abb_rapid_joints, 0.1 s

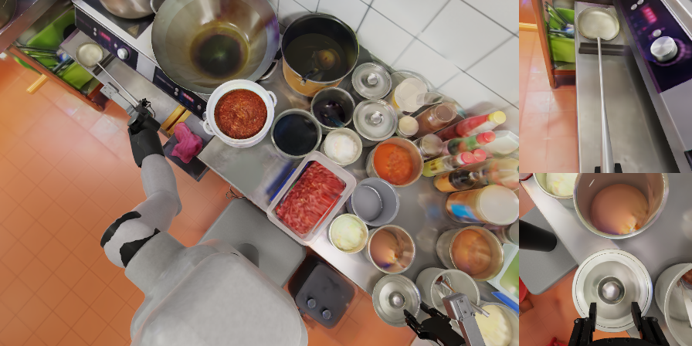R joints 65 114 -77 -113 39 29 68, 248 -410 389, 12 35 -93, 80 -59 -12, 42. L joints -8 16 -60 -52 -25 21 17, 228 744 79, 21 66 -72, 98 -11 18, 16. Camera 173 63 1187, 13 10 -99, 63 -78 0
T_ROB_R: MoveAbsJ [64.7,114.4,-76.9,-112.7,38.7,28.6,67.6], vmax, fine, tool0;
T_ROB_R: g_MoveTo 42.4;
T_ROB_L: MoveAbsJ [-8.1,16.4,-59.9,-51.6,-25.3,21.0,16.6], vmax, fine, tool0;
T_ROB_L: g_MoveTo 16.5;

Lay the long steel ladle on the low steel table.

T_ROB_R: g_MoveTo 43.0;
T_ROB_L: MoveAbsJ [-11.4,19.5,-59.0,-39.4,-25.0,13.9,13.8], vmax, fine, tool0;
T_ROB_L: g_MoveTo 0.0;
